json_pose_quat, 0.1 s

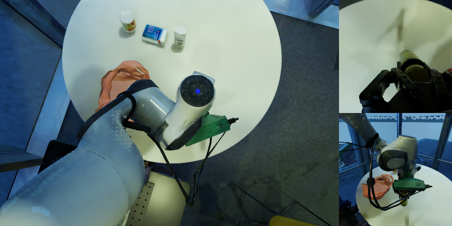R 445 -212 123, 1 -1 -100, -61 79 -2, 50. Camera 315 -186 921, 14 4 -99, 30 -95 0
{"arm": {"position": [0.445, -0.212, 0.123], "rotation": [0.005, -0.324, 0.946, -0.009], "gripper": 0.050}}

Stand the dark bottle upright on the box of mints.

{"arm": {"position": [0.473, -0.189, 0.126], "rotation": [-0.001, -0.303, 0.953, -0.001], "gripper": 0.032}}
